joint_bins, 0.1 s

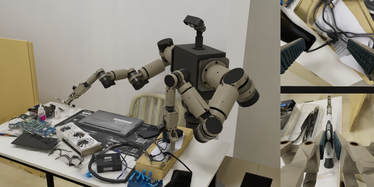R joints 162 -99 45 31 -1 -72 -98, 702 -438 40, 63 -37 -69, -66 -72 -22, 15. L joints -141 -64 125 -114 -66 131 -61, 386 446 108, 0 -2 -100, -1 -100 2, 76. Camera 948 1613 831, -32 -88 -34, -94 34 0

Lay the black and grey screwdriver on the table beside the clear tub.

128 127 127 125 128 131 129 0 128 128 128 128 128 128 128 255
